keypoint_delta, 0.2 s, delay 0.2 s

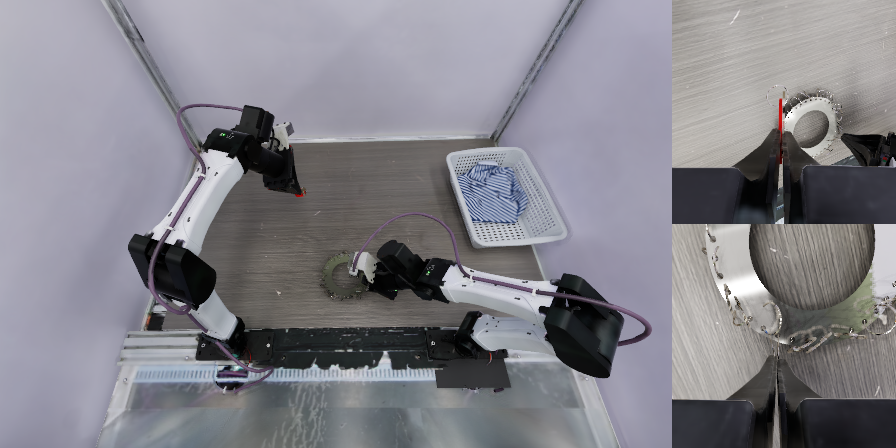R 81 816 257, -60 78 17, 25 -2 97, 2. L -119 625 463, 43 83 36, 90 -39 -16, 3. Camera 856, -2 87 49, 100 3 0

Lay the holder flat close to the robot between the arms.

R503501499505503501503504492 L500500500496502501504498500
